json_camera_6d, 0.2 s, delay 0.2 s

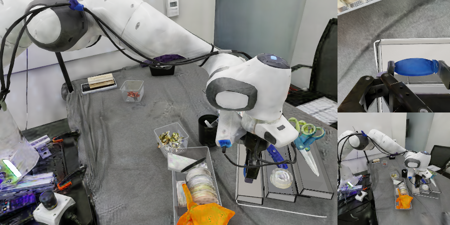R 235 171 685, 4 82 57, 28 -56 78, 61. Camera 618, -7 -82 -57
{"arm": {"position": [0.235, 0.171, 0.685], "rotation": [-0.959, -0.127, 0.252, 0.280, -0.557, 0.782], "gripper": 0.061}}

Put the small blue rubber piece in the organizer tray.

{"arm": {"position": [0.251, 0.216, 0.714], "rotation": [-0.962, -0.105, 0.253, 0.267, -0.564, 0.781], "gripper": 0.061}}
